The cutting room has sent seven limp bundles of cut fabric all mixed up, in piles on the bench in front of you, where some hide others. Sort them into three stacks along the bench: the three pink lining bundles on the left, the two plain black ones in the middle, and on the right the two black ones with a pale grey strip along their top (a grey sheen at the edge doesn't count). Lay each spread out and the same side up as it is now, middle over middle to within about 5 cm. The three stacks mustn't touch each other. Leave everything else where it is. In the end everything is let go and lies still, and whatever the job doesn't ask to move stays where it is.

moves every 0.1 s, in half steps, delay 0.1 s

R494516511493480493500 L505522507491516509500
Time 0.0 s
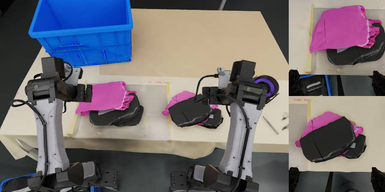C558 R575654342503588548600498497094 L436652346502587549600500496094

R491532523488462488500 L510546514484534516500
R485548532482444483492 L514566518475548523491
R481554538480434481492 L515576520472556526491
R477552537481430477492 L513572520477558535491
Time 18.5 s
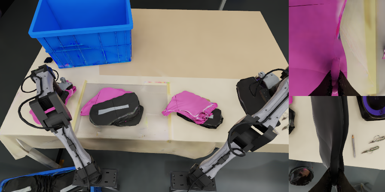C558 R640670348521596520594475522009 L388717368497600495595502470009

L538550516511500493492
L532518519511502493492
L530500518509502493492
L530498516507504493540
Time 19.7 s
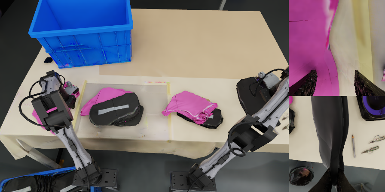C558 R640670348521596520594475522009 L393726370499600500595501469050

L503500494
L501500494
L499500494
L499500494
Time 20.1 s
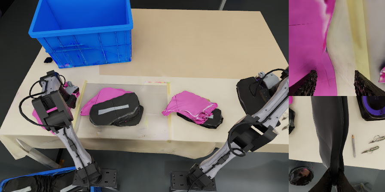C558 R640670348521596520594475522009 L394726370501600500595500469050

L499500494
L499500494
L499500494
L499500494
L499500494
L499500494
L499500494
L499500494
L499470496503498505500
L499440496511498508500
L496400497520498513500
L491370505528498518500
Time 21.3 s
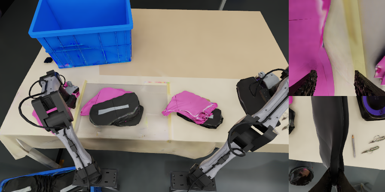C558 R640670348521596520594475522009 L395721369500600502595501470050

L505354509532498517508
L523354505532498515508
L571390498522500505508
L612422494515500494500
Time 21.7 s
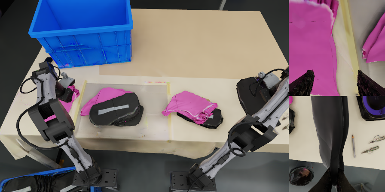C558 R640670348521596520594475522009 L399697369492598518595513471059

L641456488506500487506
L650474485503496482500
L650476485503492482506
L647472487503490482500
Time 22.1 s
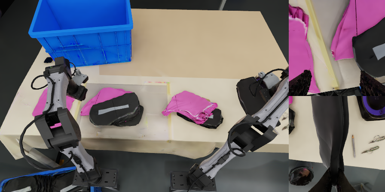C558 R640670348521596520594475522009 L420692366498598518594508467065

L647466488504490486506
L647468488504488486500
L647470487504486488506
L645470486503486490500
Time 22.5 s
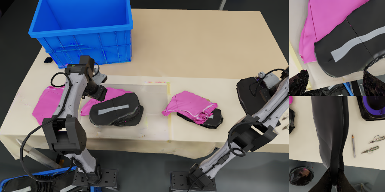C558 R640670348521596520594475522009 L450687362504599516594502466073

L645468490509484493506
L642460498517484494500
L643454506523482493506
L640452510527482494500
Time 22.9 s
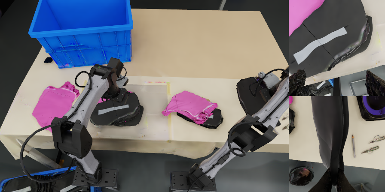C558 R640670348521596520594475522009 L473685357507599515594499465079

L639452514527482494506
L641460516525482493500
L645470520523480495506
L647480519521480497500
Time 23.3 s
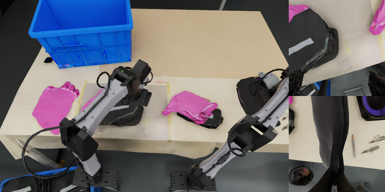C558 R640670348521596520594475522009 L501676352511596526594498466086

L637482519520482499505
L625482518519482497500
L592486521516484498500
L567492524514484500500
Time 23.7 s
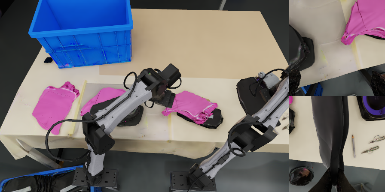C558 R640670348521596520594475522009 L523673350513594532595498468091

L535500527512488502500
L516504529510490501500
L506506529510492501500
L510504530510494501500
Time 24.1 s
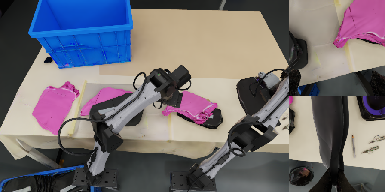C558 R640670348521596520594475522009 L526672350511594533596499471091

L512504530510494499500
L512504530510496499500
L512506526508498499500
L513502522507498497500
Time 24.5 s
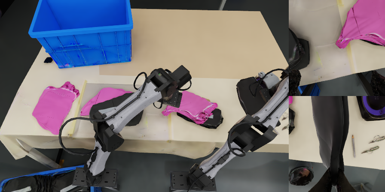C558 R640670348521596520594475522009 L526673351508594534596502473091

L512498518507498495500
L508494513505500495500
L505494507
L502496502
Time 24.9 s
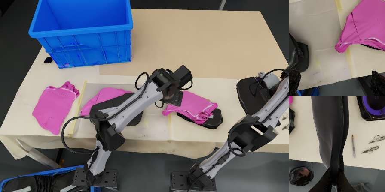C558 R640670348521596520594475522009 L528673353509593537596501473091

hold
hold
hold
L512510500503520510500
L524520499503538521500
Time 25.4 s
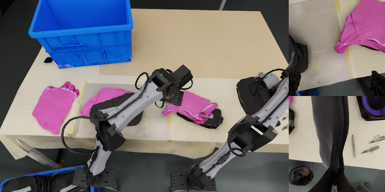C558 R640670348521596520594475522009 L528673353510592537596501473091

L532532503504554529493
L536544499503564535493
L533548493501570536491
L533542493501574535495
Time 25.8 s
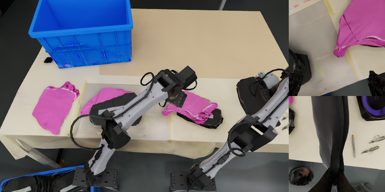C558 R640670348521596520594475522009 L533677355509592537588510453084

L531538494498576528493
L533538493493578521495
L538542491490580513492
L544542490489582507495
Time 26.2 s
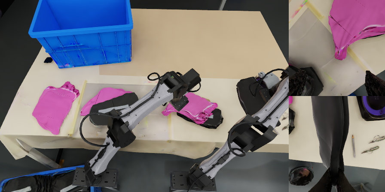C558 R640670348521596520594475522009 L538682356510593535565520427075

L548544489490582499493
L546552492488582496495
L544558492489582492493
L545548494492582487495
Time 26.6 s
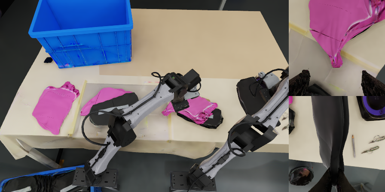C558 R640670348521596520594475522009 L545687355522594526530518406065

L549548493494582487493
L552540491496582485495
L554544489498584488493
L552548489499584490495
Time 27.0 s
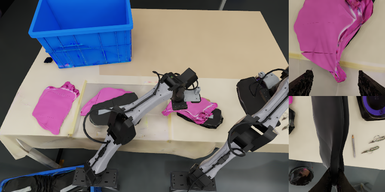C558 R640670348521596520594475522009 L550693356533593515496517402057

L548544491502584486493
L542540488504582484495
L534558489500566486500
L534580489495550489500
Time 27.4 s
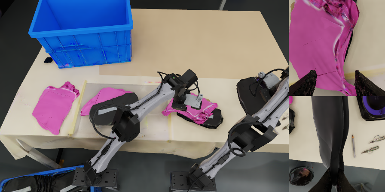C558 R640670348521596520594475522009 L555699356539592506466521408051

L524594487490532499500
L512602484483520506500
L505592482480512509500
L503574482481510507500
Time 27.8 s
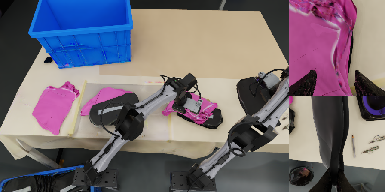C558 R640670348521596520594475522009 L558710357538592501453520414051

L503556482483508506500
L499548480483508506500
L495536477483506504500
L491528475483506504500
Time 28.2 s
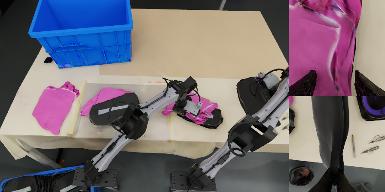C558 R640670348521596520594475522009 L560718358536593499452518414051

L490524472483506504500
L490524472483506504500
L490524472483506504500
L490524472483506504500
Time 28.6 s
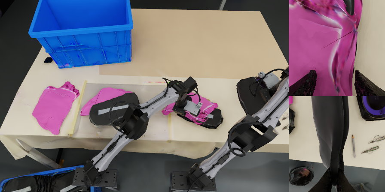C558 R640670348521596520594475522009 L560718358536593498452517414051

L490524472485504506500
L489524476485504506500
L489522478487502508500
L487522480489502509500
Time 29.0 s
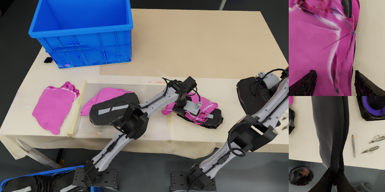C558 R640670348521596520594475522009 L560718358538592495451516415051

L486522482493500509500
L486520484493500509500
L486520484493500509500
L486520484493500509500
L486518484493500509500
L486518484495500509500
L486518486495500507500
L488518486495500507500
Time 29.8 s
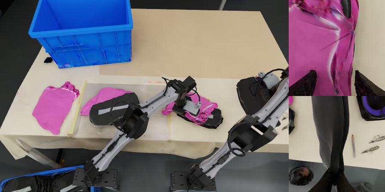C558 R640670348521596520594475522009 L560719357538592494450515414051

L488514486495500507500
L488514486495500507500
L488516486495500509500
L488516486495500509500
L488516486495500509500
L488516486495500507500
L488516486495500507500
L488516486495500509500
L488516486495500509500
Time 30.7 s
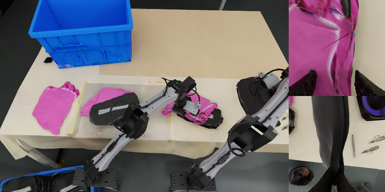C558 R640670348521596520594475522009 L560719357538592494450515414051

L488516486495500509500
L488514486495500509500
L488512486495500509500
L488512486495500509460
L488512486495500509460
L487522490495498509466
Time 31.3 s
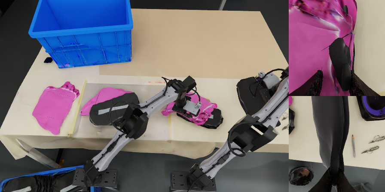C558 R640670348521596520594475522009 L560717356538592492449513415024

L493528503501496508487
L495530505503496508492
L495528505503498508492
L495528505503498507492
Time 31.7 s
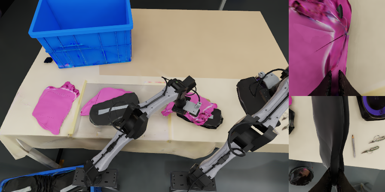C558 R640670348521596520594475522009 L559717355538592490449511414010

L499494510511496495492
L500462514518496484492
L506438517518496486492
L507424521515498492492
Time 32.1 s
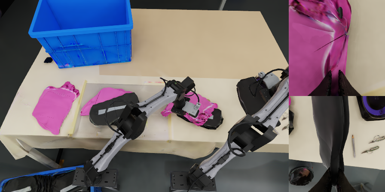C558 R640670348521596520594475522009 L558717354539591491450513415009

L514428530515498492492
L518432533518498490492
L521438535520496487492
L525436538523496483492
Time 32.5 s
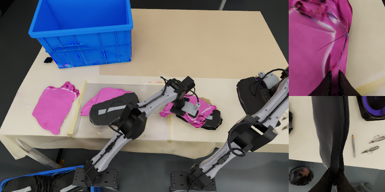C558 R640670348521596520594475522009 L556716352535593487449507414009

L527438540525498481492
L528436542525498481492
L529438540525498481492
L527440540525498481492
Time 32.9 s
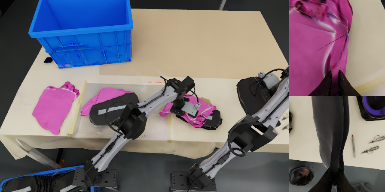C558 R640670348521596520594475522009 L556714352536593488449509414009

L524450534520498485492
L522452527516498484492
L521454523514498486492
L516462516510500487492
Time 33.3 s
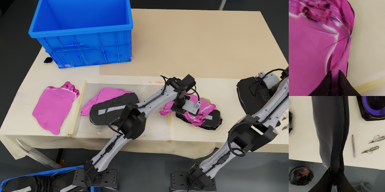C558 R640670348521596520594475522009 L558711355538592494450515415009

L511474510505500491492
L505490505
hold
L500504498
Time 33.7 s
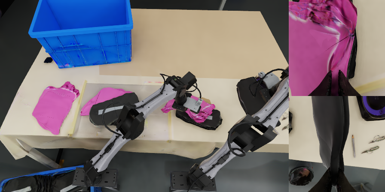C558 R640670348521596520594475522009 L559708356542591497451520415009

L500504498
L501504496
L501504496
L501504496
L501504496
L501504496
L501504496
L501504496
L509470507504500486492
L518436519512500471492
L524388532520502458492
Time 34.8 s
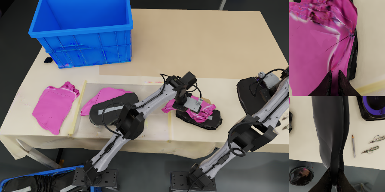C558 R640670348521596520594475522009 L560707356544590497451521415009

L530348545527506449492
L530320547533500450492
L523316538534496456492
L492320529527486463492
